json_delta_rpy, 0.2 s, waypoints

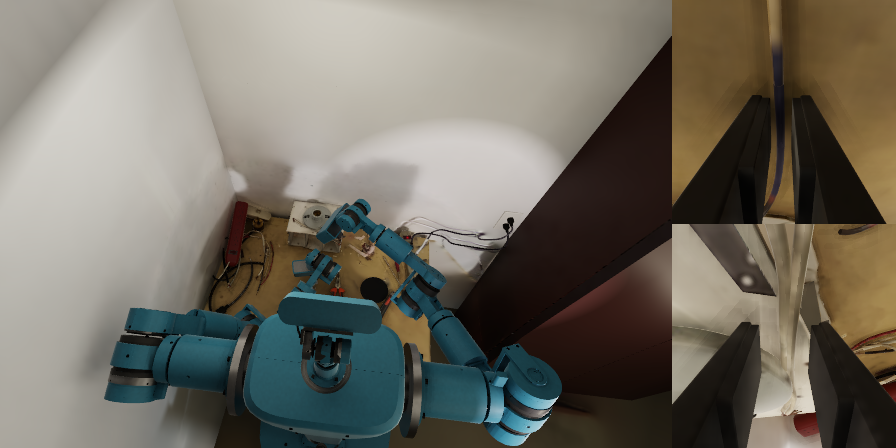R 585 86 129, 21 45 -86, -90 43 0, 20. L 467 109 15, 30 7 -95, -23 97 0, 8. Camera -153 -16 1260, 57 4 -82, 10 -99 3

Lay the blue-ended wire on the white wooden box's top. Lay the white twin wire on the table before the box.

{"right": {"position": {"x": -0.2, "y": 0.4, "z": -1.7}, "rotation": {"roll": -0.5, "pitch": -0.3, "yaw": 0.2}, "grip": 0.26}, "left": {"position": {"x": -0.6, "y": 0.4, "z": -0.2}, "rotation": {"roll": -0.3, "pitch": 0.0, "yaw": -0.4}, "grip": 0.00}}
